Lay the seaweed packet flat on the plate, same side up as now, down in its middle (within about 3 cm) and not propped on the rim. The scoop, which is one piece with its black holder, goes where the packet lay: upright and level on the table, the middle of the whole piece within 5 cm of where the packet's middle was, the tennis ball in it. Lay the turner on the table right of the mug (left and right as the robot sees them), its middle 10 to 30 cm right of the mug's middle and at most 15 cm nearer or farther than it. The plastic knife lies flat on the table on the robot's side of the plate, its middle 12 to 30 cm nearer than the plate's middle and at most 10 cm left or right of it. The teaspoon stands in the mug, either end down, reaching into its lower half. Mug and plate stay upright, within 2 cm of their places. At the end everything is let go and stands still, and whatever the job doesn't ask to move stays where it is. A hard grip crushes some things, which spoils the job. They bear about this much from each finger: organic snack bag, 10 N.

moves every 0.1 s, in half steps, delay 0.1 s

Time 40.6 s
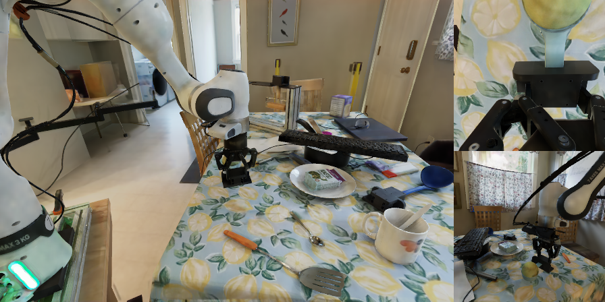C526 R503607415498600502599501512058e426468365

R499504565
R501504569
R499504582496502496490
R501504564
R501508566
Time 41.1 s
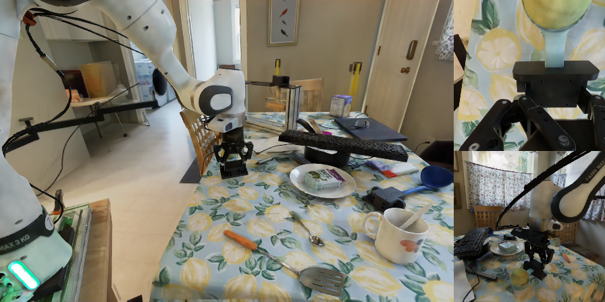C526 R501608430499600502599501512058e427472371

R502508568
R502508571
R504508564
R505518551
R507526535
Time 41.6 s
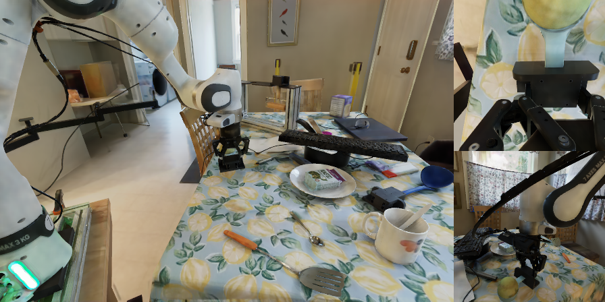C526 R499609442499600501599501513058e428476376

R508530526
R510528518
R511524517
R510518516
R510516516497502494490
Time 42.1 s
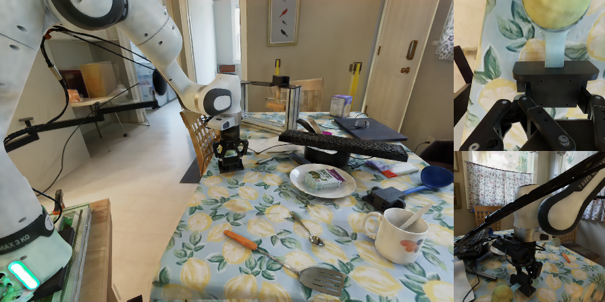C526 R499614446498600501599502512058e430479380

R508514514497502494490
R508514514497502494490
R510512510499504496490
R510508507499504496490
R511504503499504496490
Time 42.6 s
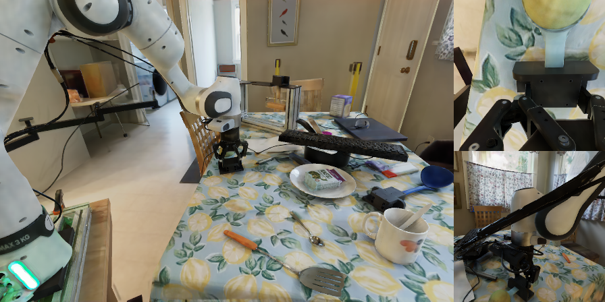C526 R499616449498600501599502512058e431482381

R510502502497502494490
R508500500497502494490
R507500499
R504502499
hold
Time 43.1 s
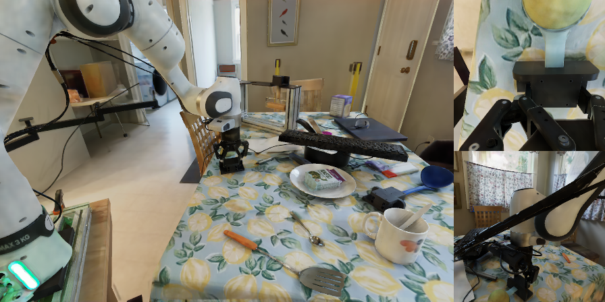C526 R500616449499600499599501512058e431482382

hold
R501502501501500499524
R501502501503500500524
R501502501503500500524
R501502501503500500516
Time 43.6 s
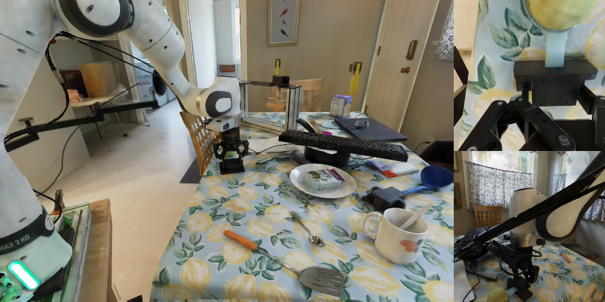C526 R500616449500600499599500511074e431482382

R500502500503500500507
hold
hold
hold
hold
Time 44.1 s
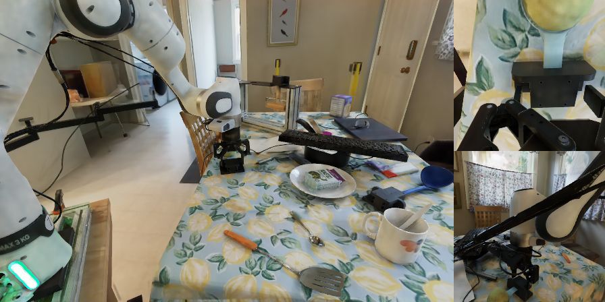C526 R501616449500600500599500511081e431482381

R496500499
R496500499
R496500499
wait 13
R494476494
R490454490
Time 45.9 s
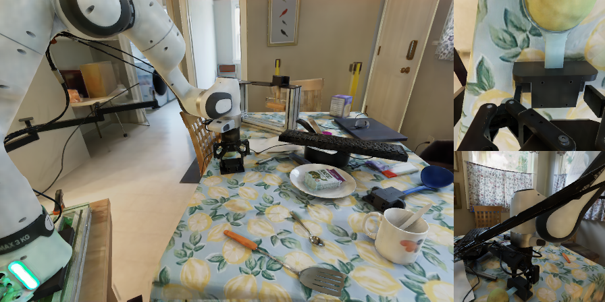C526 R500616449500600500599500512081e430481380

R493438459496494499469
R494430428492486497469
R497448400487480498473
R498470384486478497483
R501488381483476497492
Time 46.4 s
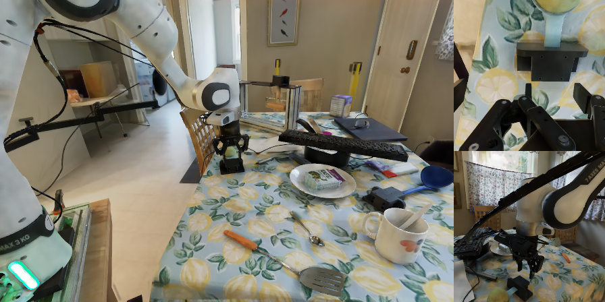C526 R501607440502600500598498519050e427474376

R501500384483476494500
R505502391485474493500
R508502397486474491500
R511500397489474491500
R511498397489474491500
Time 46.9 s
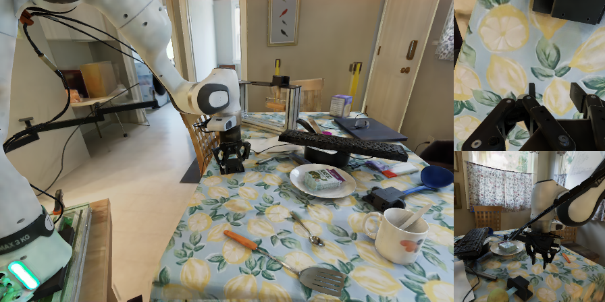C526 R502608420505600492594498533050e424469369

R514496397489472491500
R512496398487472490500
R512496398487472490500
R512496401489474491500
R512496401487474493500
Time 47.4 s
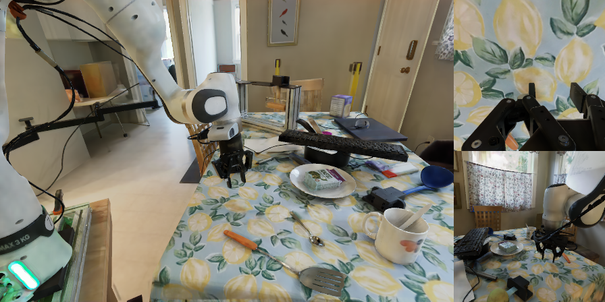C526 R504609401510599487588497548050e422466364

R514496400487472493500
R515496401489472491500
R515496401489472491500
R515496401489472491500
R515494404489472491500
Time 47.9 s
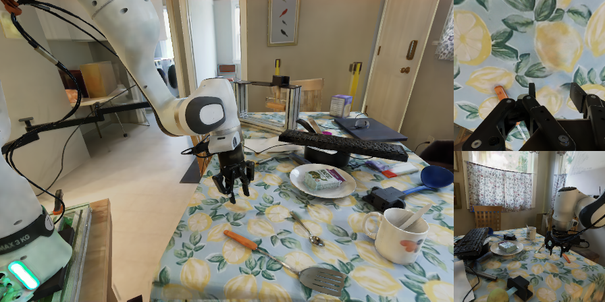C526 R506609382516597483579497561050e421464359

R515494404487472493500
R515496407487472493500
R515496415489474491500
R513496434490476493500
R512498446492480494500
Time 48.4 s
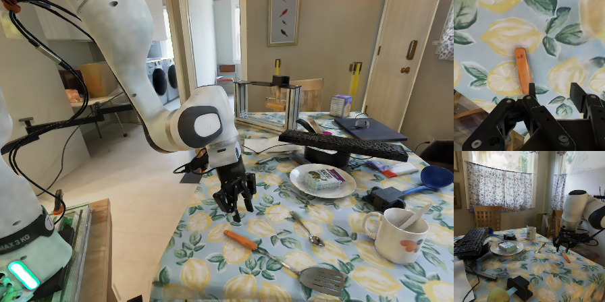C526 R507610365522596481570499572050e421463355

R513500456493484496500
R515500463493488496500
R515502466494490497500
R516504470496490496500
R516504473496490496500
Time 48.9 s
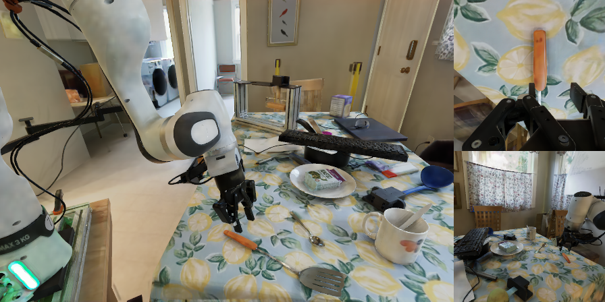C526 R507611359524595480565499576050e422462354

R516506473494490497500
R517508475494492497500
R517510478494492497500
R517510480494494497500
R517508486496494499500
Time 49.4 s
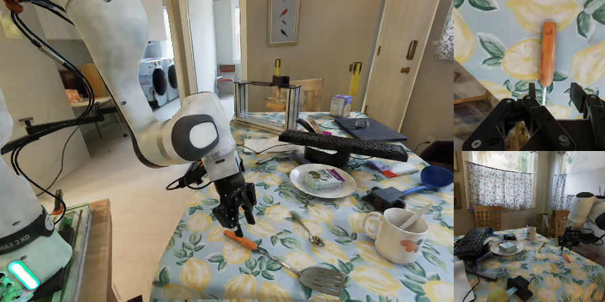C526 R507611355525595480563500577050e422462353

R516508490497496497500
R516506493497496497500
R516506493496496499500
R516506493496496499500
R517506495
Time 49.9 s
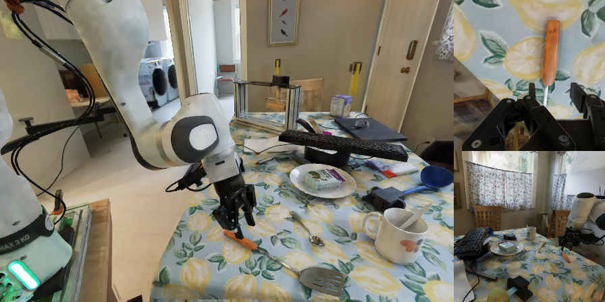C526 R507611355526595480562500578050e422463353

R517504495
R514502497
R511502500
R506500503
hold
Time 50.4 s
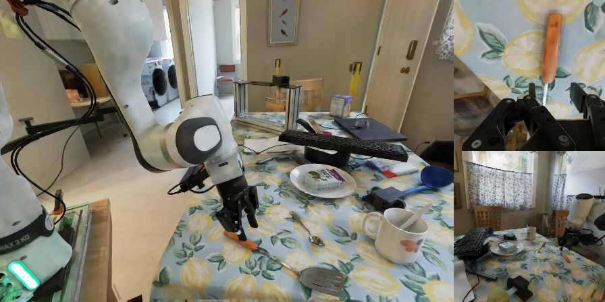C526 R509612354527594479562500579050e424464353

hold
hold
hold
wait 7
R496514499
R496524499
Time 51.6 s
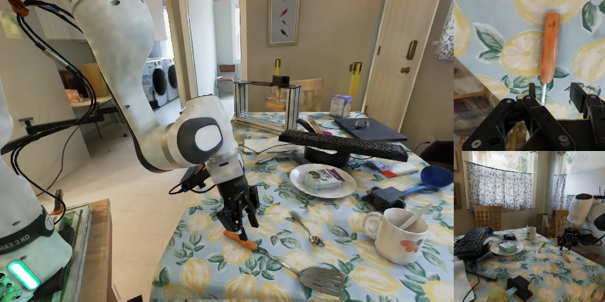C526 R510612354527594479562500579050e424464354

R496534499
R497538497
R500536497
R504530496
R509526497
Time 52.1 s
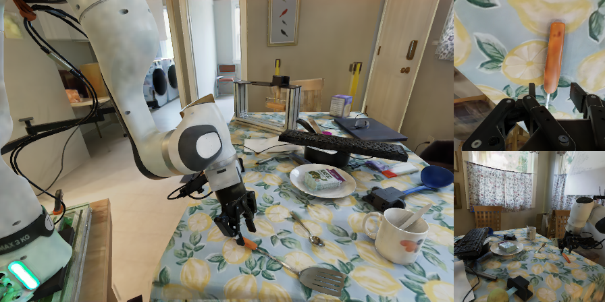C526 R508617354526594479562500578050e427466355

R510526499
R510524499
R510520499
R511514497
R511508497
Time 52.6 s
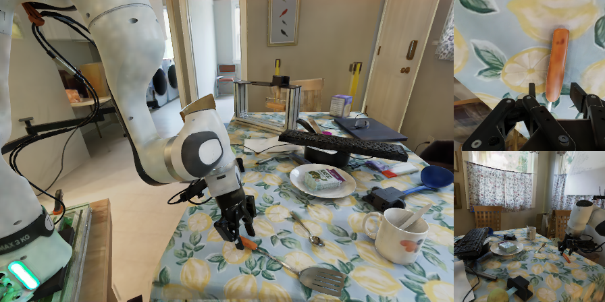C526 R507620354526594479562500578050e429468357

R511506497
R511504497
R509504497
R507504499
R506504500
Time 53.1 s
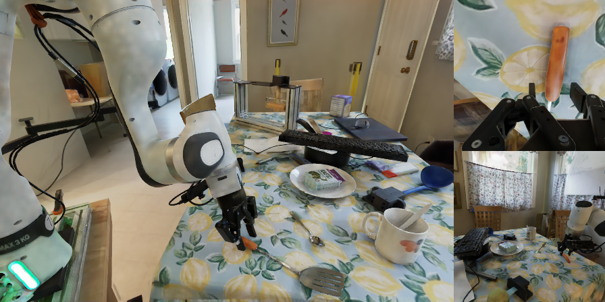C526 R508620354526594479562500579050e430469358

R503504500
hold
hold
hold
R500498500500498500460
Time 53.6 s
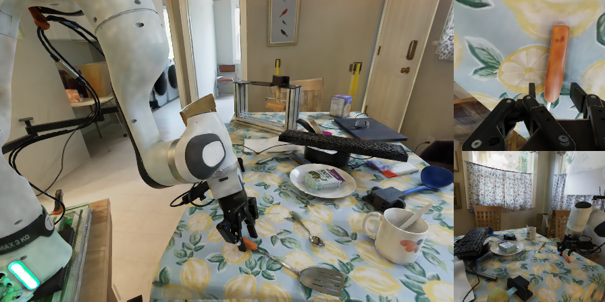C526 R509621354527594479562500579050e430470359

R500498500500498500460
R500498500500498500460
R499498499500500500464
R499498499500500500473
R499498499500500500479
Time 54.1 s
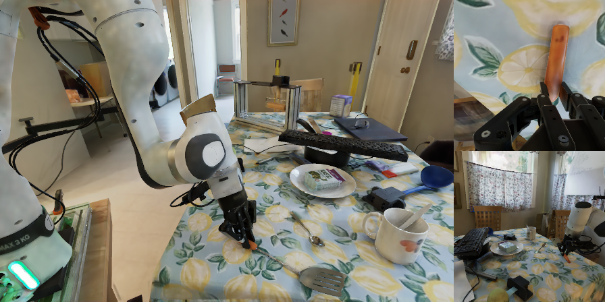C526 R509621354527594479561500579022e430469359

R499498499500500500479
R499498501500500500479
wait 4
R499458499
R499418499
R496420499
R489436494
R479464493
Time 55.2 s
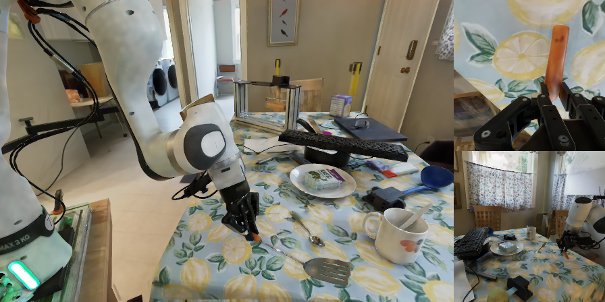C526 R512613355530593479561498579021e426466356

R477484491500502506490
R477494491499502507490
R482496493499502507490
R487494493
R493492496
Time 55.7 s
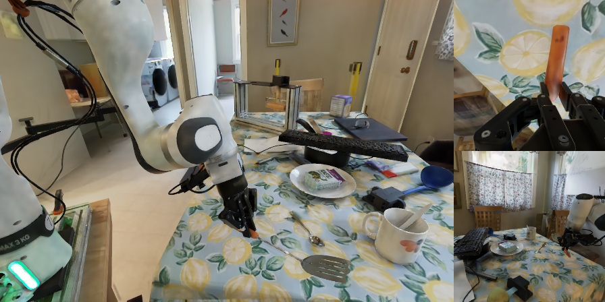C526 R509612354527594479561500579021e423464354

R497494497
hold
hold
hold
hold
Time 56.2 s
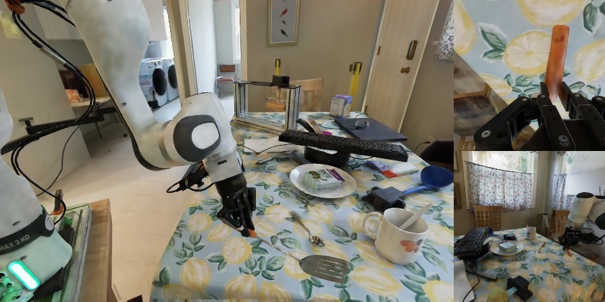C526 R509611354526594479561500579022e423463352

R530502488500494500490
R557502475500488500490
R582504464500484497490
R575506471500488497490
R582514473500486497490
R591520476501484499490
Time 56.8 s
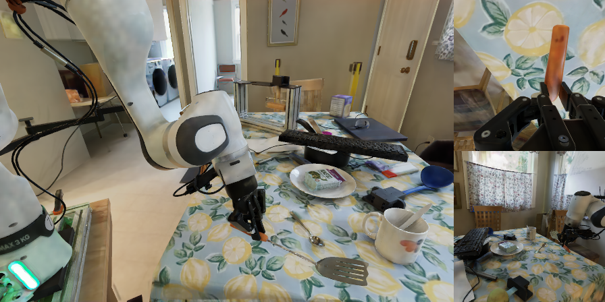C526 R516608348527594480556501583022e425464349

R602522473503480497490
R586524480501486496490
R589524477501484496490
R594524478503484497490
R606524474503480497490
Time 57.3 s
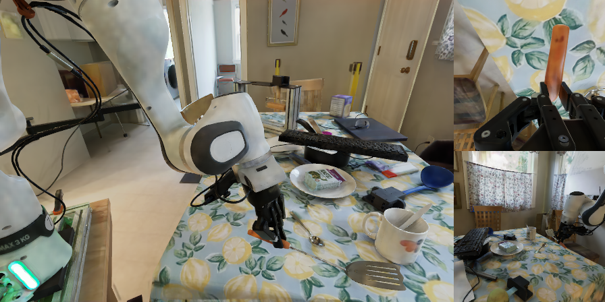C526 R529608342528594483548501588022e431468345

R588524478501486496490
R589526474500486497490
R592526474501484499490
R604526471501482499490
R585526475500488500490
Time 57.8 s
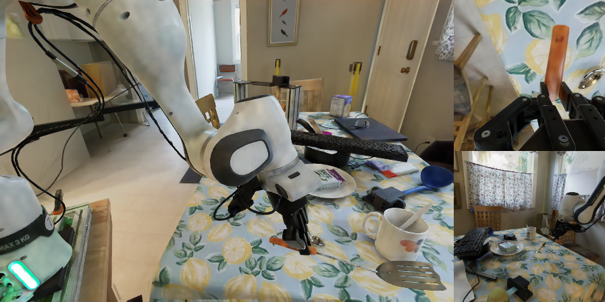C526 R542608337531594487539500592022e437473339

R588528473500488500490
R592528474500486500490
R602528470501482499490
R585528475501488499490
R587530471501488499490
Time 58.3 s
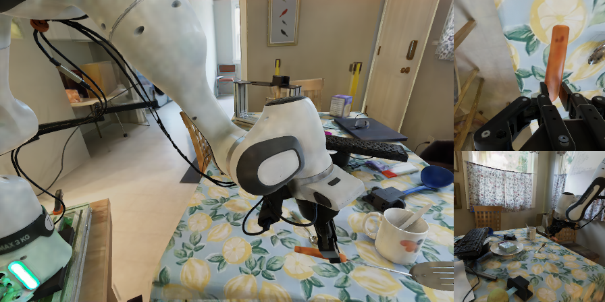C526 R555608330532594490530500595022e443479333

R592532471500486500490
R604532469500484500490
R585532475501488499490
R588536473501486499490
R589538471501484499490
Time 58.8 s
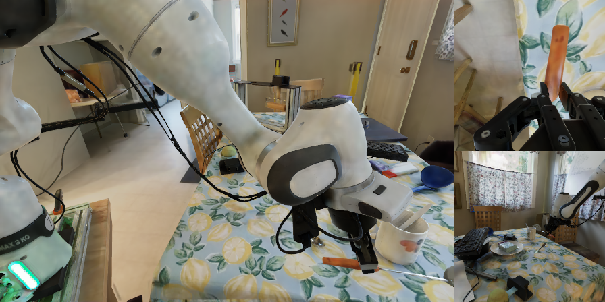C526 R568608324533594492521501598022e448487327

R594538470501482499490
R587536474501486499490
R574548478501490499490
R561558485
R551562492
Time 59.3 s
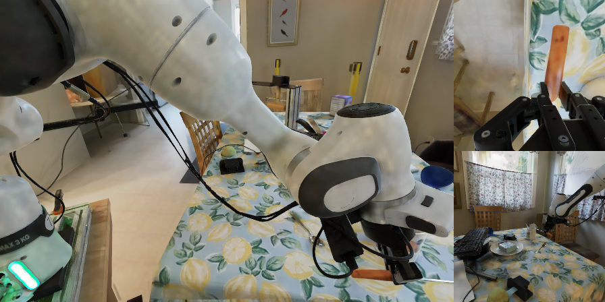C526 R579609319533594495512501599021e452496322

R544560493
R538554493
R534550495500498500490
R531546495
R530546496
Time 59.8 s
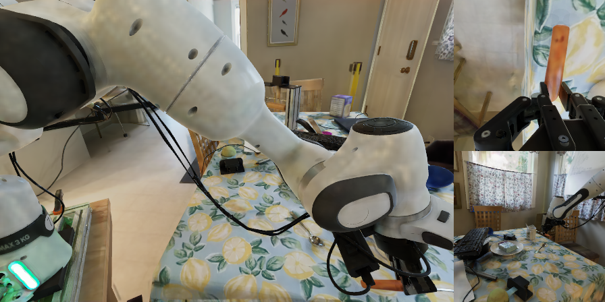C526 R583614318533594496511500599021e455503321

R530546496
R525544497
R520540500
R516536502
R514534503
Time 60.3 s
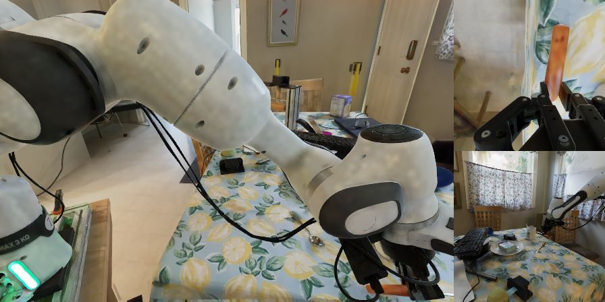C526 R585616317533594496511500599021e457507321

R513532504
R511532503
R511528503
R510520502
R508508500
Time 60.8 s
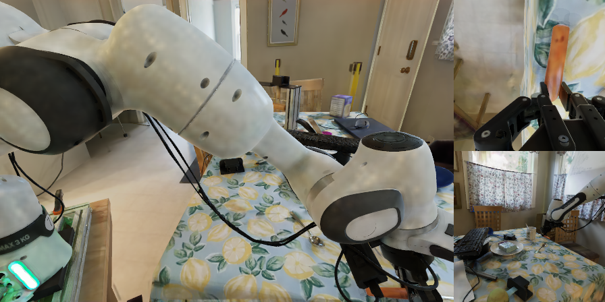C526 R586620318533594497511499599021e458510321

R506500497
R501494496
R499494496
R497496497
R496498499
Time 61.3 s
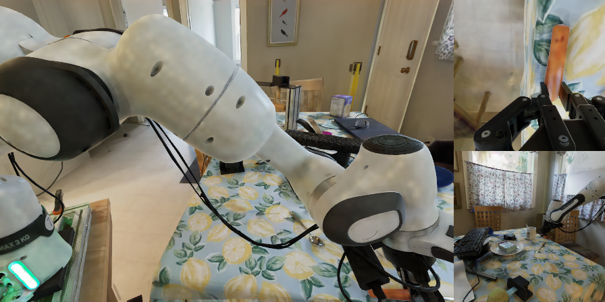C526 R587620317534594496511500599021e458512322

R494498500
R494498500
R496498501
R496498501
R496498501
R496498501501500501519
R494498500501500501519
R494498500500500500519
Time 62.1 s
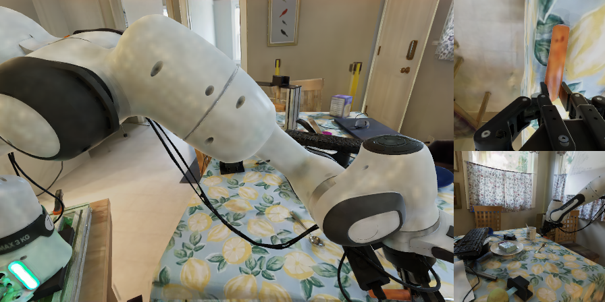C526 R587620317534594496511500599030e458511322

R494498500500500500510
R494500500
R493502501
R494502500
R496502499
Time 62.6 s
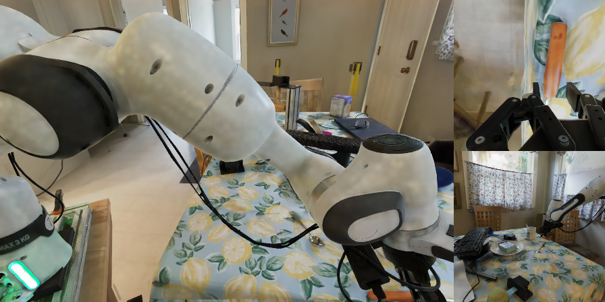C526 R587620318534594496511500599040e458511322

hold
hold
hold
hold
hold
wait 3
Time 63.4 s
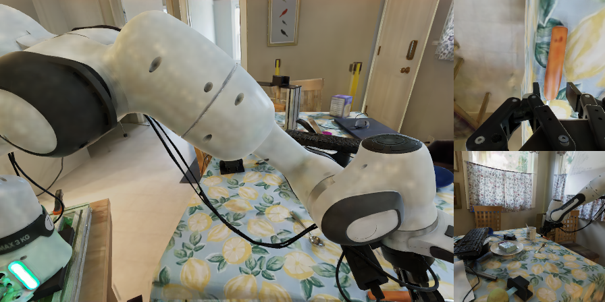C526 R586620317533594496511500599040e458510322

hold
R494476503
R487454504
R490410510500492494500
R494376517503484489500
